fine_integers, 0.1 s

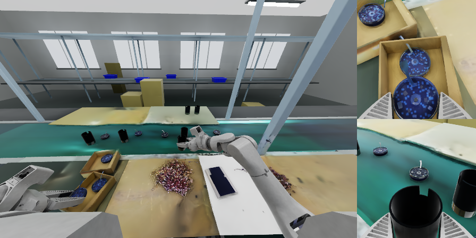R 408 -2 86, 62 55 -55, 66 -75 0, 66. L 80 458 84, 46 -15 -88, -32 -95 -1, 63. Base. Camera -121 26 573, 87 0 -50, 0 -100 0
40782,-182,8623,-23410,-8895,-12612,6615,7951,45842,8363,29339,-4827,7516,6314,0,0,0

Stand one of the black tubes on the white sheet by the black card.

40425,-1028,9349,-23268,-8843,-12764,2574,8086,45676,7831,29321,-4815,7490,2344,-4,0,-1
